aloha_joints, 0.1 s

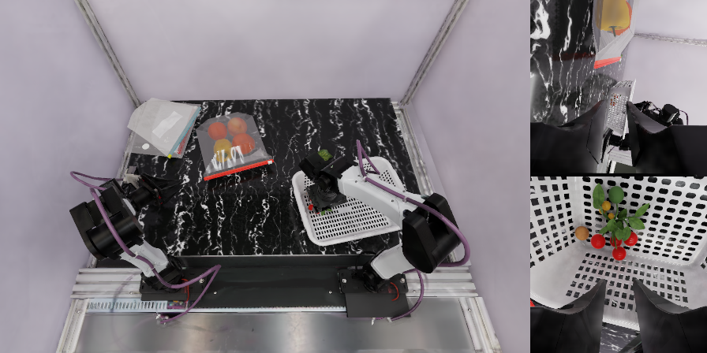R joints 37 85 59 -58 13 108, 230 -138 94, 23 -13 -96, -93 -33 -18, 33. L joints 37 91 28 16 71 -45, 294 320 103, 75 -62 -23, 19 -13 97, 26. Camera -176 13 948, 51 1 -86, 0 -100 -1
[0.653, 1.595, 0.481, 0.285, 1.244, -0.785, 0.30, 0.643, 1.491, 1.037, -1.010, 0.235, 1.885, 0.37]

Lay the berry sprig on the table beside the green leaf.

[0.653, 1.595, 0.481, 0.285, 1.244, -0.785, 0.30, 0.582, 1.478, 0.964, -0.921, 0.145, 1.939, 0.38]
